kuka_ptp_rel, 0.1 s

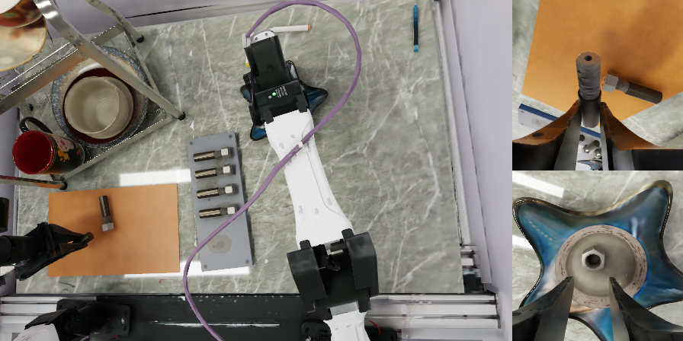R joints 17 138 119 -42 0 -6, 531 -139 59, 48 17 -86, 39 -92 4, 39. L joints 15 79 52 -74 3 -109, 189 310 89, -16 -11 -98, 81 55 -20, 20. Camera 304 -194 707, 10 15 -98, 3 -99 -14

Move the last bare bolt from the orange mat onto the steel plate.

R: GRIP(38.8)
L: PTP_REL {A1 -2.53, A2 0.30, A3 0.25, A4 -0.02, A5 -0.42, A6 1.73}
L: GRIP(0.0)
